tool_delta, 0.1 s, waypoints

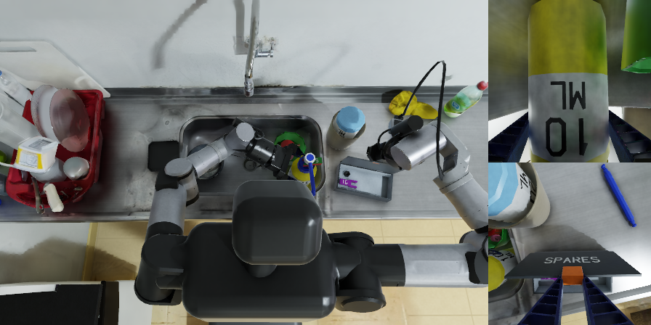R 426 953 340, 6 96 27, 98 0 -22, 26. L 215 1105 350, 84 45 -29, 33 0 94, 88. Camera 1218, 0 94 33, 100 0 0

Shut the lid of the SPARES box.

R474500498500494500494 L500500500500500500461
